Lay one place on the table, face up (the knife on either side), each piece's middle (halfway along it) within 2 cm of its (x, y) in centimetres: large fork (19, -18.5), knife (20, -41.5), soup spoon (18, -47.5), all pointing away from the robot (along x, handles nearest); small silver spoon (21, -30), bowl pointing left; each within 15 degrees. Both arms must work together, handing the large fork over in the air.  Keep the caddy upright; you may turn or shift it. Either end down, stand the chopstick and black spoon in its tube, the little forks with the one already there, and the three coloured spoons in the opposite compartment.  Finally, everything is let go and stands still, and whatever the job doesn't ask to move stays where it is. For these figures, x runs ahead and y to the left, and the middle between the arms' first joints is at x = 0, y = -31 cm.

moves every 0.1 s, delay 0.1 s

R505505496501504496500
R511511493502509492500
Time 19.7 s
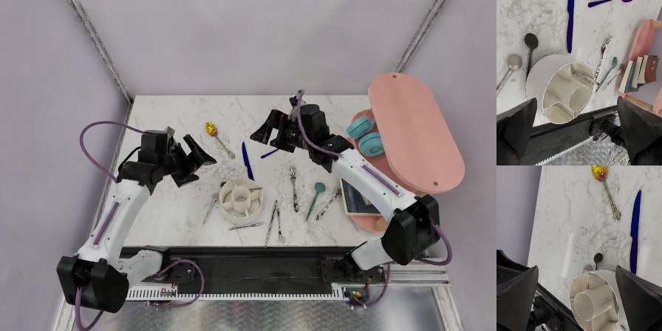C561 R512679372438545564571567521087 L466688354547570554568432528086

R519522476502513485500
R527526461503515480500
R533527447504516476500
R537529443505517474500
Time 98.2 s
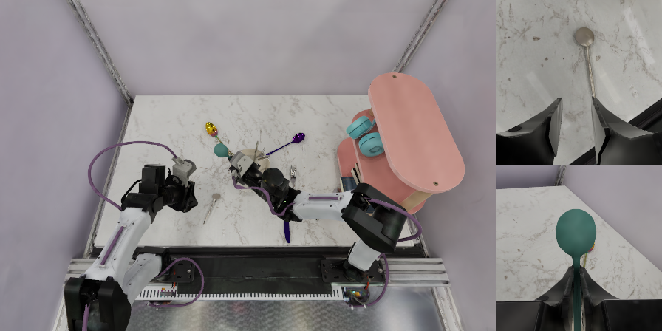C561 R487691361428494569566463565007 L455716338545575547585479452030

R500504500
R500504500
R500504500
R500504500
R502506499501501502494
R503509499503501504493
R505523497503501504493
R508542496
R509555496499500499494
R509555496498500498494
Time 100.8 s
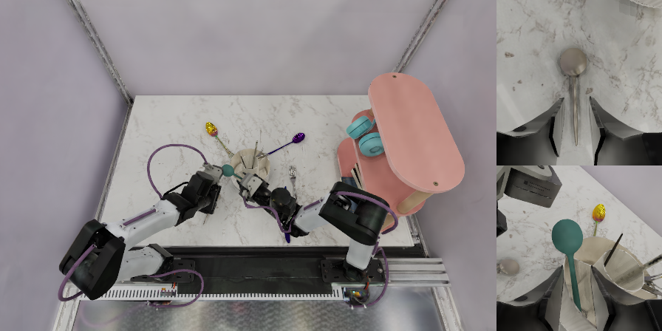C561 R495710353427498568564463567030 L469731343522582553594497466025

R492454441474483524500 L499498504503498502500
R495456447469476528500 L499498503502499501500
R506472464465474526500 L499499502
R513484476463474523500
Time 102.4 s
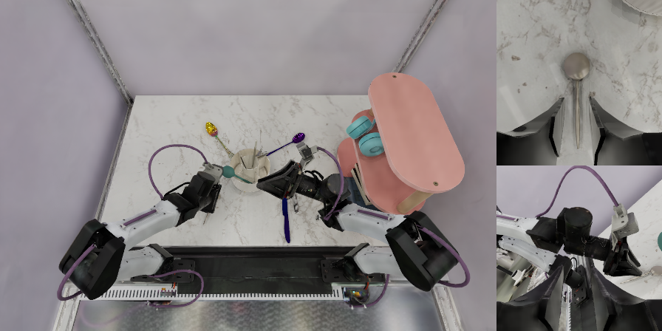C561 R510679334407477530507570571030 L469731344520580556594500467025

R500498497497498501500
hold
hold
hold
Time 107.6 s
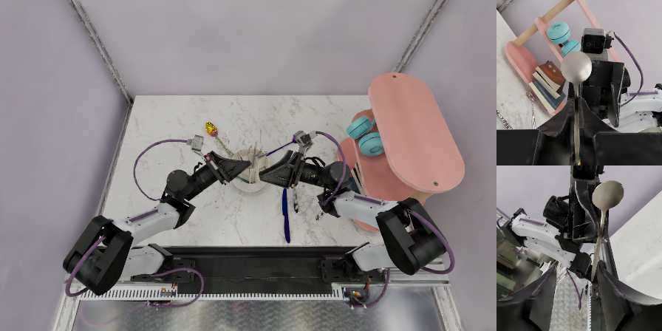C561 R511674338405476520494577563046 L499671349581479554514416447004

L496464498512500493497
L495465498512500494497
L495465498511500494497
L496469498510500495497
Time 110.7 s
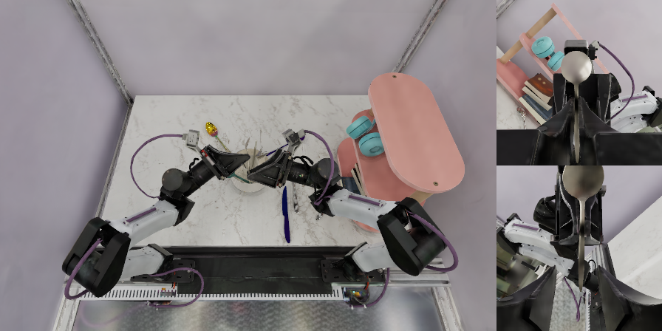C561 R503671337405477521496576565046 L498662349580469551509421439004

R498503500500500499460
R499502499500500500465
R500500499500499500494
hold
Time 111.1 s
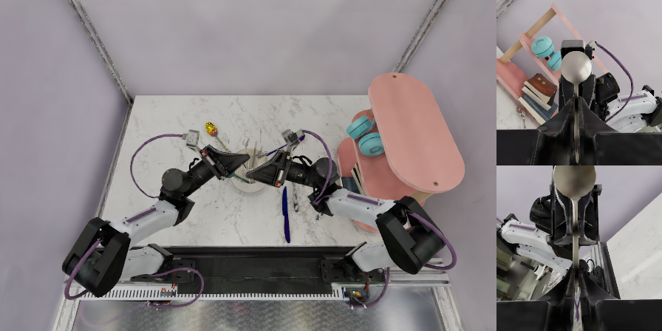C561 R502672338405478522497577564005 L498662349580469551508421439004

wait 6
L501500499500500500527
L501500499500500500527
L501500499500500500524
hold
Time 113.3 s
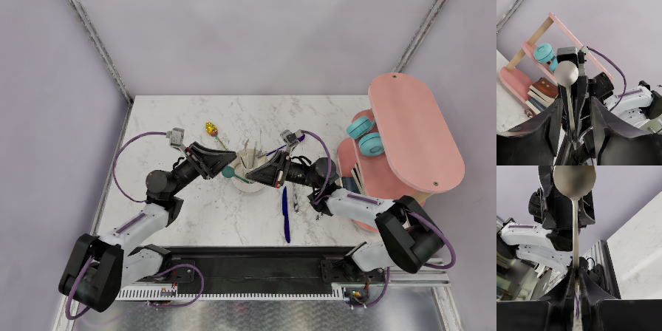C561 R502674337404480519497576565005 L488658347580466549511427432030

R527559501512492470496 L494526491502503515500
R525563499514491468496 L497524492502503513500
R521562497515490467496 L498521493501502511500
R517561489515487468496 L499519496499502508500
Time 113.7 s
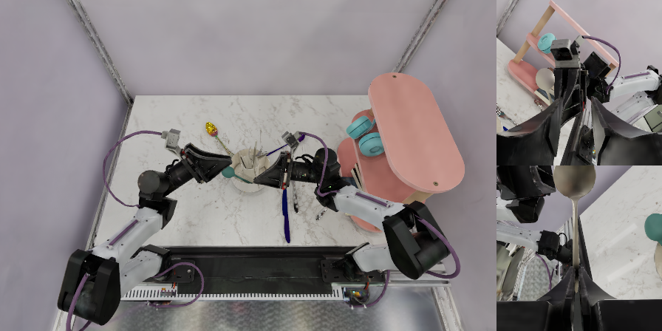C561 R508686340401502516513567573005 L486659344585472545516433427030

R517561483515486467496 L500517498498502506500
R518561482516484465496 L500516501497501504500
R518562482517484462496 L499515502496501503500
R518560483518482460496 L499514502496500503500
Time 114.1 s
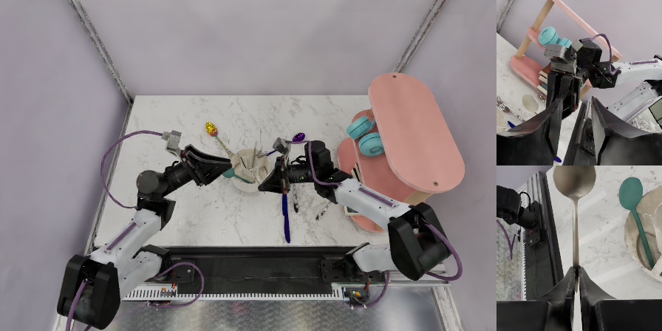C561 R511699340405528509523548585005 L486660342586474543518436425030

R519562483517481459496 L499514502496500502500
R523562484516480458496 L500513502496500502500
R525558486515480458496 L500510501497500501500
R525552490514480459496 L500506501
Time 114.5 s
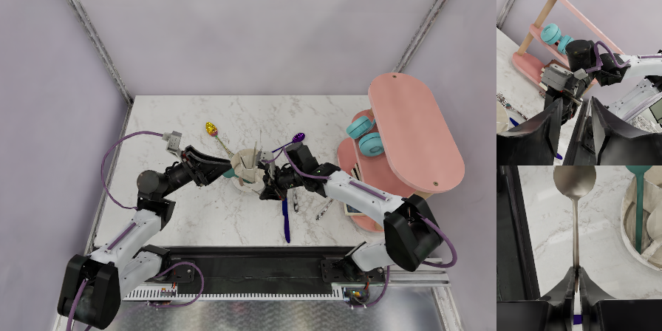C561 R512712337419559503520522595005 L485662343587476544519434427030

R524548494514480460496 L500503501
R519543501513482464496
R514539505511484468496
R511538503506487475496
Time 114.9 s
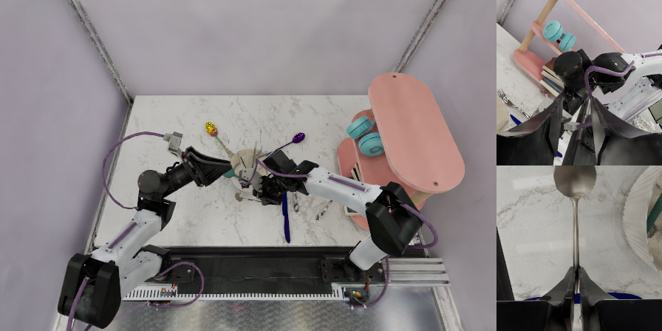C561 R514723337443582503507502600005 L485664343587477544519433428030

R509537499502489481496
R510536495499493487496
R510533494498495492496
R508527494498497495496
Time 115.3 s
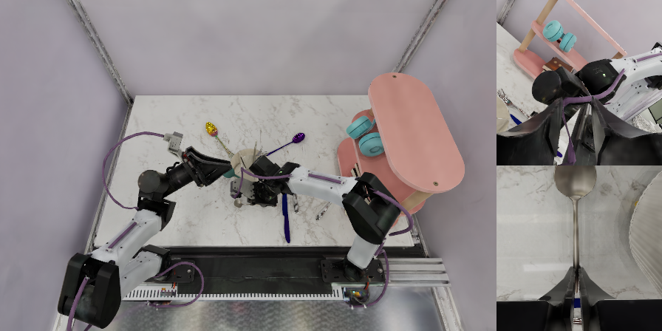C561 R514733339457590503498496600005 L485664343587477544519433428030

R508525493498497497496
R510522491496498497496
R510519490496498496496
R510515490496498496496
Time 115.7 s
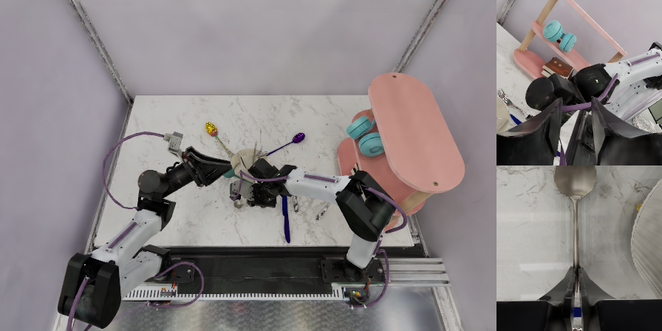C561 R513736340457590504498494600005 L485664343587477544519433428030

R510513490496498497496
R510513489495498497496
R511513488495498496496
R510512489495498496517 L500504499502500504500
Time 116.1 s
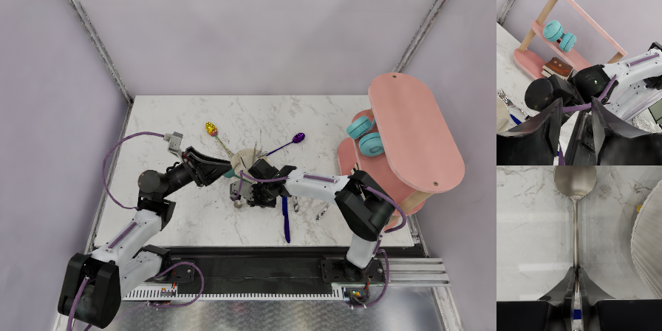C561 R514737340458590504498494600005 L485664343587477544519433428030

R507508491496498497517 L500508498505500508500
R505503493497499499515 L501514495508502513500
R504502493497499499500 L501517492509503516500
R508494489495500497500 L501519489511504519500
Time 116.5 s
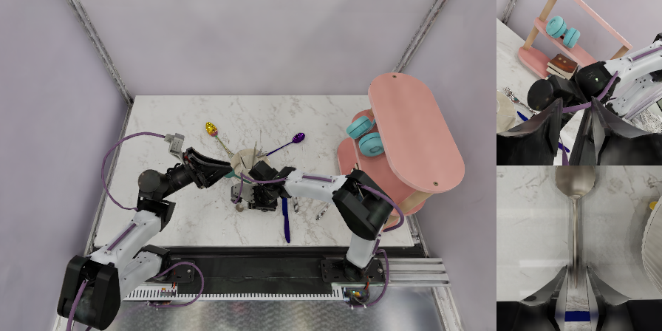C561 R515739339459591503496495600020 L486666342588481543523438425030

R512487485493500495500 L501519488513504521500
R509472489494501497500 L501520486517506523500
R503457496498501499500 L502519485519507524500
R507454504500513503500 L504522481522510527500
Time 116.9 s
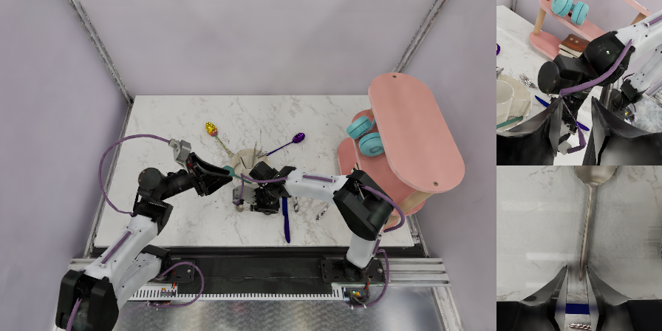C561 R518738335464593497495502600020 L486672339592493538531454417030

R511454511501525505500 L505524478525512529500
R523468514500537504500 L507525476527514530500
R533482518498546502500 L507526476528515530500
R536492521497549499500 L505527480528514531500
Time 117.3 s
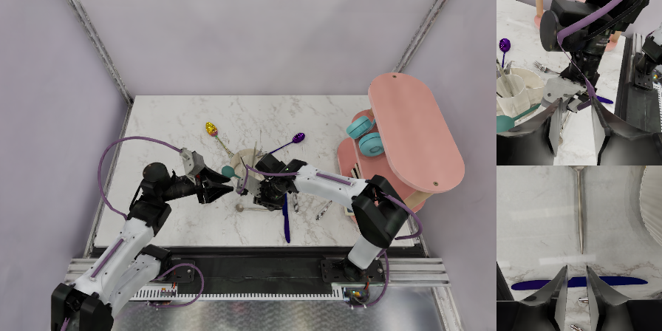C561 R522729336461592502513503599020 L488678333595509529530485406030

R532491527499550497500 L503527486529512532500
R525486534502550498500 L501526490529511532500
R524485535503550497500 L501526493529511533500
R524485536504550497505 L501525495528512534500
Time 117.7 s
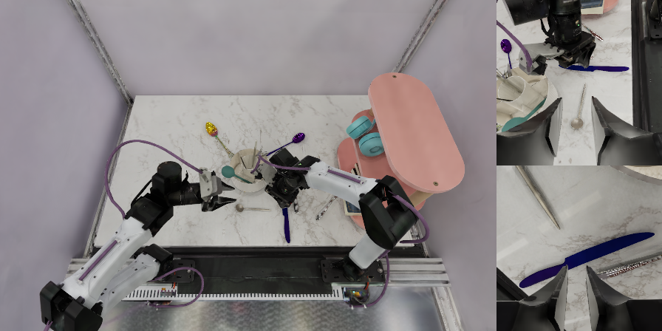C561 R532730340469595511554508584020 L491684327594528521516519403030

R524486537504550497505 L501523497528512534500
R521488540505550497505 L501519500529512533500
R519490542504550496500 L501516501529512532500
R516495541503546496500 L502513504530512531500
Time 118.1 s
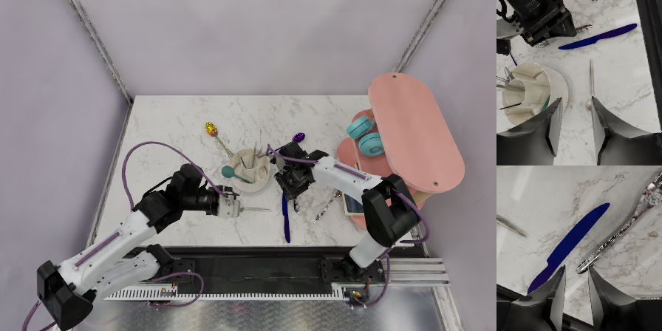C561 R539729346480596520584506553025 L494692324584551517491544411030

R515499538502543495500 L504510506530512530500
R515501533503535495500 L503512506529512530500
R515501530504529494500 L501513506528512530500
R512502526505521495500 L499514505525511528500
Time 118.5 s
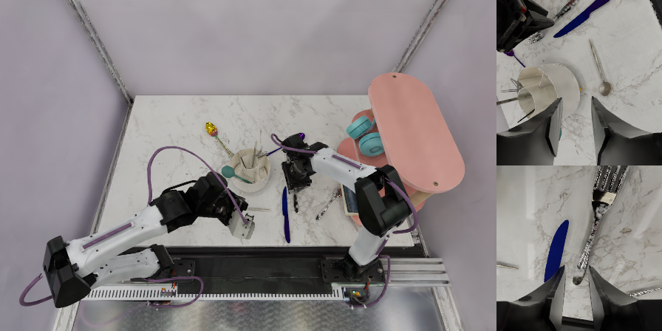C561 R542731353492597522598503521026 L497699323569570520462558428030

R510504524505516496500 L498511504523510526500
R507500521506512497500 L499507501518509520500
R504496520507509498500 L501504498514508516500
R502493521508507498500 L501500499510506512500
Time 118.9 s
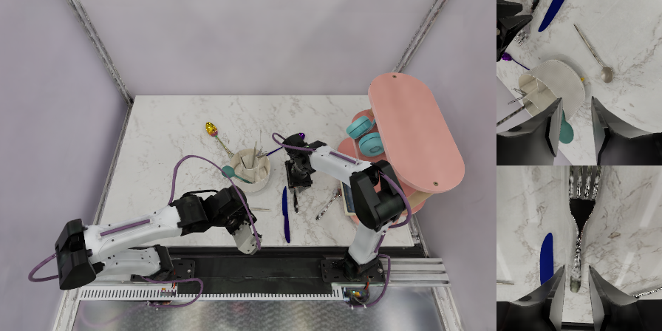C561 R544735355498598520600500510026 L498706322553581526439558445030

R502492520508506498500 L501497500508505509500
R501492520508505498500 L500494501505503506500
R501492520508505499500 L500491501504501503500
R500493518507504499500 L500490500
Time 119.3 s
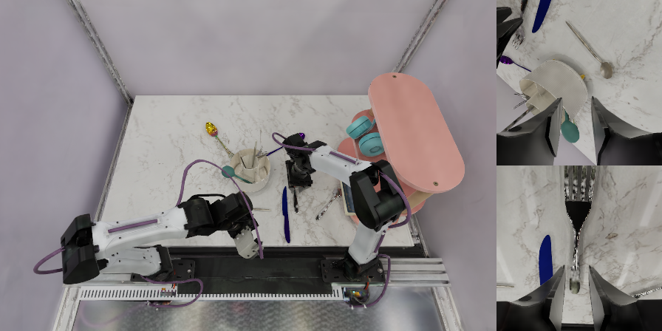C561 R544734356499598521600499507026 L498708322547583529432555452030

R500495514505503500500 L501490499
R501497508503502500500 L501491499
R501499503 L501492499
L500496499
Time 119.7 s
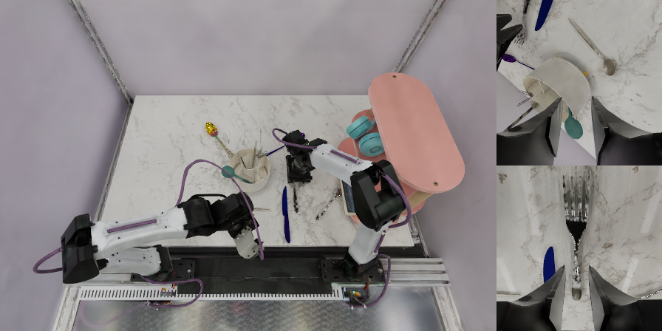C561 R544733360500596527600499504026 L498707322547583530431556454030

hold
R500501498
R500501498
R500501498
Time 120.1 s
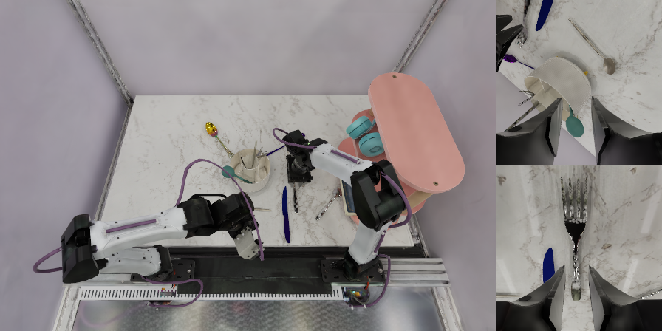C561 R544733360500596527600499504026 L498706322546583530430555454030

R500501498
R500501498
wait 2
R500501498
R499507499499501500500 L511500500502505502500
R499512499 L521500500504511505500
R499516499 L543501497507520511500
R499518498 L558502496509527515500
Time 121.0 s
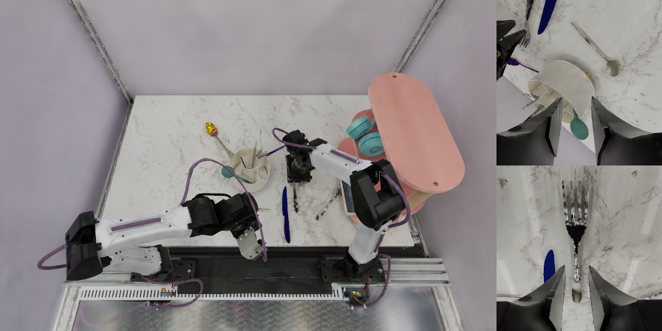C561 R544734361500596528600499504026 L502706322545584529427554458030

R500515497 L566505494511530516510
R499512498 L563508494511529517511
R499510498 L548511495509523514518
R500510498 L539512496507518512512
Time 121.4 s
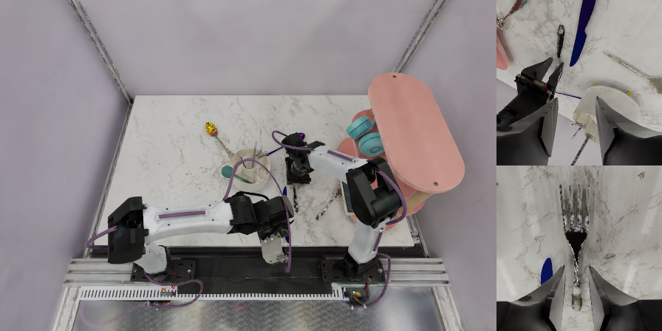C561 R544737361500596527600499504026 L524708320541588524413545483042

R500510497 L521514499505512509513
R500510496 L511514500503508507506
R500508496 L502511500502505505500
R500506496 L499506500502504503500
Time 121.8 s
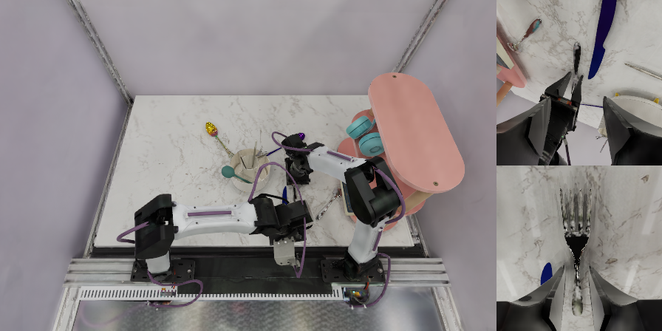C561 R544739361500596527600499503026 L532712320537590523408539494056

R500505496 L499502500502503502500
R501504496 L499501500501503502500
R501504496 L499501500501503502500
R500503497 L499501500501502502500
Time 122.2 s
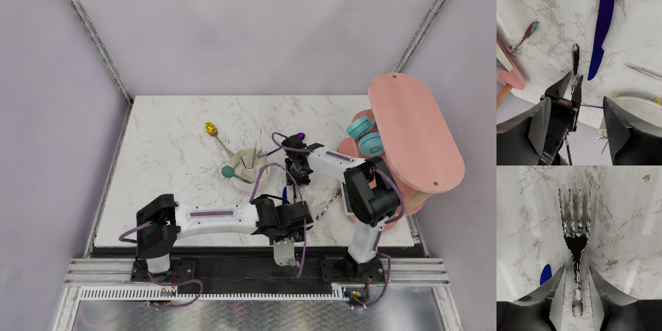C561 R544739361500596527600499503026 L533713320536590523408538495056

R500503497499501499473 L498501500
R500503497499501499473 L498502500
R500503497499501500482 L498502500
R499503497499500500493
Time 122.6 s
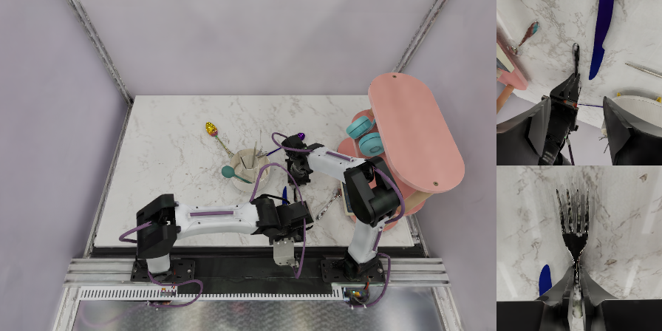C561 R544739361501596528600498502007 L532713320536590524407537497056

R500503497499500500493
R499503497499500500493
R504494492496500499493
R507486485494500497493
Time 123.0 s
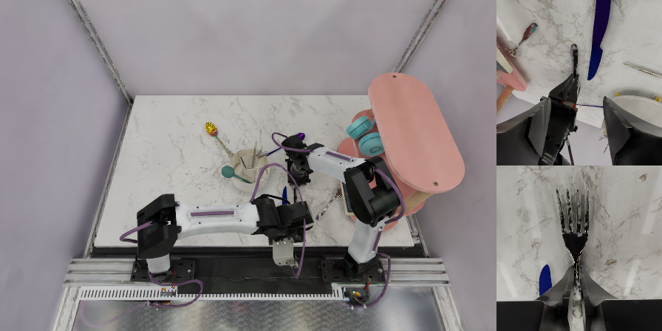C561 R544739361501596528600498502007 L532713320535591523407536497056

R510470481494503492493
R513453478495506487493
R503441470502506479493
R492434466510504472493
R483441461512500474493
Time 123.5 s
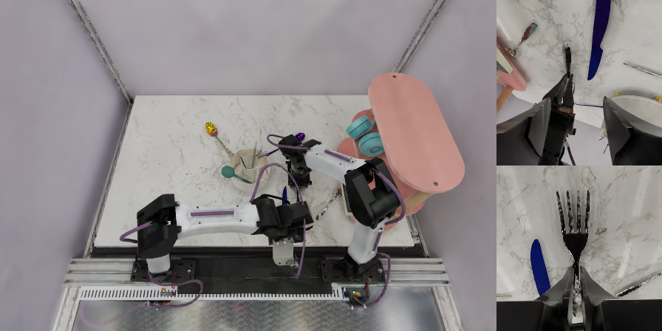C561 R544733353514597521599486499007 L532713320535591523407536497056

R483452461510499477493
R492464475509500484493
R497471487508500489493
R502478497507500492493
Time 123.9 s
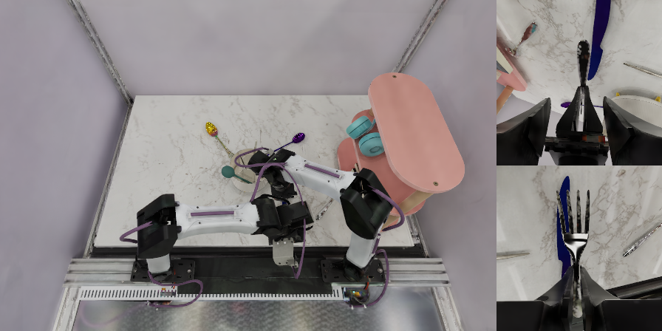C561 R534723341528591529595470503007 L532713320535591523407536497056

R505482502505500494493
R506485505504500495493
R506486505504499496493
R505486505504499496493
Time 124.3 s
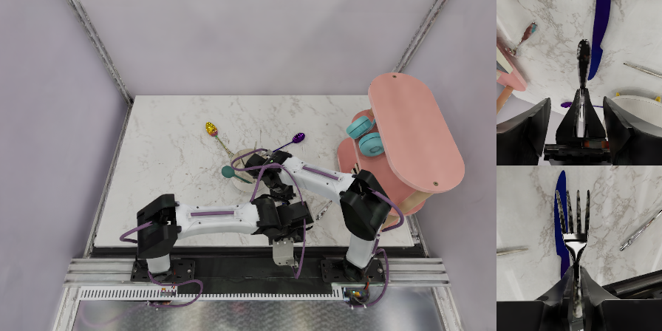C561 R534722340531590531594467501007 L532713320535591523407536497056

R505486505504499497493
R504487505503499497493
R502491503
R502494501
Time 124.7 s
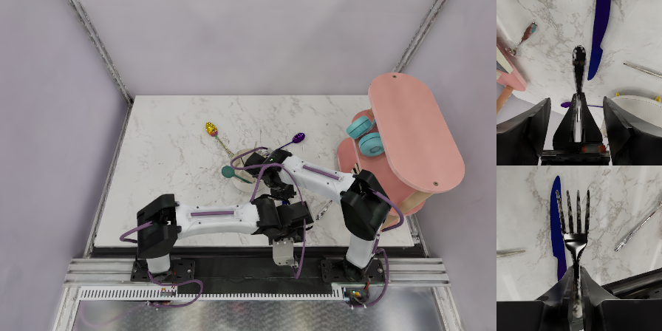C561 R534720341533588533594465500007 L532713320535591523407536497056

R501497500
hold
hold
hold
